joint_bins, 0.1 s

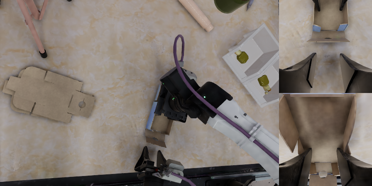R joints 39 120 87 -57 1 57, 274 -51 15, -1 0 -100, -31 -95 0, 48. L joints -86 96 38 4 -57 -48, 151 -4 35, 86 -26 -45, -30 -95 -2, 47. Camera 302 199 703, 5 -24 -97, -1 -97 24

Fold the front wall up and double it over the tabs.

128 128 128 128 128 128 137 128 128 128 128 128 128 74
